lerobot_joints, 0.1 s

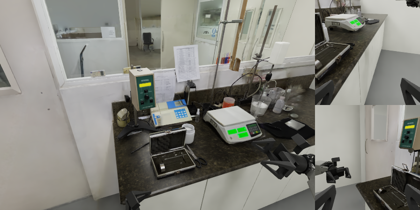R joints -10 -34 -6 87 -45 -10 85, 559 -304 274, 15 97 21, 99 -15 0, 89. L joints -15 22 -9 -116 15 11 40, 466 69 119, 56 -83 -8, -83 -56 0, 89. Torso joints -192. Base. Camera 150 59 689, 88 0 -48, 0 -100 0
{"right_j1.pos": -10.2, "right_j2.pos": -34.2, "right_j3.pos": -5.9, "right_j4.pos": 87.3, "right_j5.pos": -44.8, "right_j6.pos": -10.3, "right_j7.pos": 85.5, "right_grip.pos": 99, "left_j1.pos": -15.1, "left_j2.pos": 21.6, "left_j3.pos": -8.7, "left_j4.pos": -116.1, "left_j5.pos": 15.0, "left_j6.pos": 10.5, "left_j7.pos": 39.7, "left_grip.pos": 99, "t1.pos": -191.9, "forward.pos": 0.0, "left.pos": 0.0, "turn_left.pos": 0.0}

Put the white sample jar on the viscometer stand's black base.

{"right_j1.pos": -10.2, "right_j2.pos": -34.2, "right_j3.pos": -5.9, "right_j4.pos": 87.3, "right_j5.pos": -44.8, "right_j6.pos": -10.4, "right_j7.pos": 85.5, "right_grip.pos": 99, "left_j1.pos": -15.1, "left_j2.pos": 21.6, "left_j3.pos": -8.7, "left_j4.pos": -116.1, "left_j5.pos": 15.0, "left_j6.pos": 10.5, "left_j7.pos": 39.7, "left_grip.pos": 99, "t1.pos": -191.9, "forward.pos": 6.9, "left.pos": 7.0, "turn_left.pos": -0.4}
